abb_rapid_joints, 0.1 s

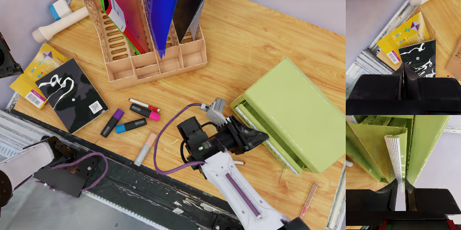R joints 52 104 56 -40 80 -3, 294 -206 135, 78 -60 -18, 15 -9 98, 18. L joints 45 72 60 -52 0 0, 191 492 153, 31 30 -90, 70 -71 0, 0. Camera 155 1 749, 15 6 -99, 40 -92 0
T_ROB_R: MoveAbsJ [52.2,104.3,55.5,-39.7,79.8,-2.6], vmax, fine, tool0;
T_ROB_R: g_MoveTo 17.8;
T_ROB_L: MoveAbsJ [44.6,72.4,60.4,-52.4,0.1,-0.1], vmax, fine, tool0;
T_ROB_L: g_MoveTo 0.0;

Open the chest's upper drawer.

T_ROB_R: MoveAbsJ [61.8,108.3,64.1,-78.1,70.3,33.5], vmax, fine, tool0;
T_ROB_R: g_MoveTo 0.0;
